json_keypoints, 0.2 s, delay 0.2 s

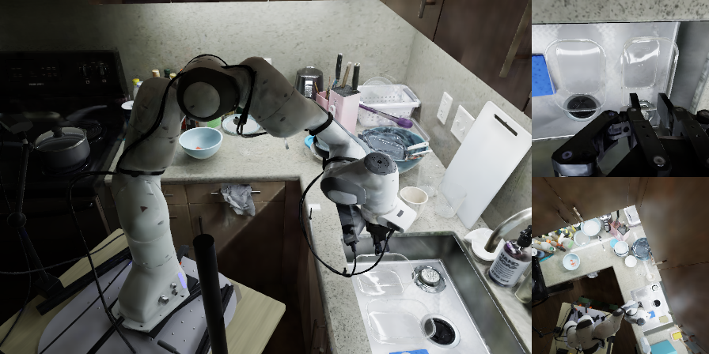R 316 -543 105, 21 -11 -97, 86 49 13, 27. Camera -475 -581 919, 71 35 -61, 45 -89 0
{"arm": {"points": [291.0, -530.1, 221.4, 295.8, -554.7, 101.7, 336.3, -531.9, 107.8]}}

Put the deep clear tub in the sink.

{"arm": {"points": [292.2, -532.1, 221.4, 297.0, -557.2, 101.8, 337.5, -534.3, 107.9]}}
